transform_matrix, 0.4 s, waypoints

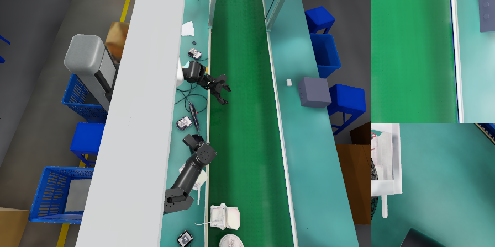R 238 -266 180, -24 -5 -97, 63 75 -19, 15. L 481 223 138, 80 -14 -58, -17 -99 1, 92. Camera 214 -514 1368, -3 39 -92, 100 7 0
right matrix: -0.739 0.629 -0.240 0.238 0.656 0.753 -0.049 -0.266 0.150 -0.194 -0.970 0.180; gripper: 0.015
left matrix: 0.576 -0.165 0.801 0.481 -0.090 -0.986 -0.138 0.223 0.812 0.007 -0.583 0.138; gripper: 0.092

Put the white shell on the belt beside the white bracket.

right matrix: -0.644 0.728 -0.234 0.263 0.763 0.594 -0.254 -0.291 -0.046 -0.343 -0.938 0.198; gripper: 0.000
